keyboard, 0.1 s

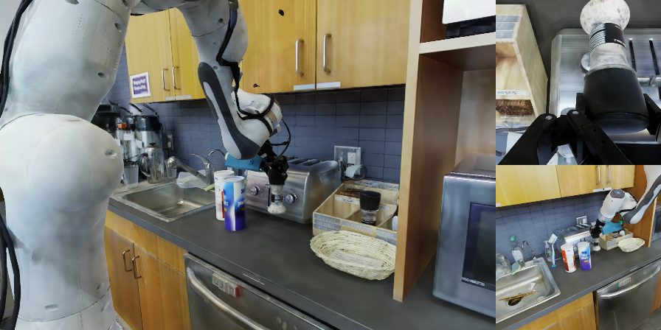R 91 223 963, 45 77 46, -72 0 69, 56. Camera 418, -1 19 98, 100 3 0

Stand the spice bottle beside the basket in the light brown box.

> x39
